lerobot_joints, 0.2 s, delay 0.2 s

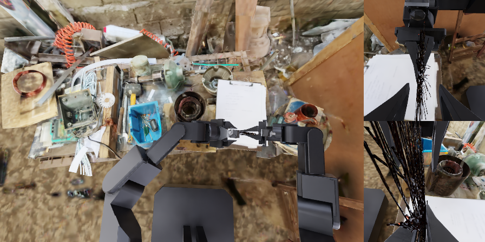R joints -46 26 19 -58 -17 88 12, 509 -144 214, 9 89 -44, 98 -1 18, 7. L joints 57 -14 -56 71 47 -48 -32, 492 -95 258, 7 -88 -48, -98 2 -18, 43. Camera 374 99 885, 25 1 -97, 4 -100 0
{"right_j1.pos": -46.4, "right_j2.pos": 25.6, "right_j3.pos": 18.9, "right_j4.pos": -58.1, "right_j5.pos": -16.7, "right_j6.pos": 88.4, "right_j7.pos": 11.8, "right_grip.pos": 7, "left_j1.pos": 56.9, "left_j2.pos": -14.1, "left_j3.pos": -55.8, "left_j4.pos": 70.9, "left_j5.pos": 46.9, "left_j6.pos": -48.3, "left_j7.pos": -32.2, "left_grip.pos": 43}

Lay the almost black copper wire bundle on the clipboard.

{"right_j1.pos": -46.3, "right_j2.pos": 25.6, "right_j3.pos": 19.0, "right_j4.pos": -58.1, "right_j5.pos": -16.4, "right_j6.pos": 88.4, "right_j7.pos": 11.6, "right_grip.pos": 0, "left_j1.pos": 57.3, "left_j2.pos": -12.3, "left_j3.pos": -55.7, "left_j4.pos": 68.8, "left_j5.pos": 45.2, "left_j6.pos": -47.9, "left_j7.pos": -30.4, "left_grip.pos": 44}
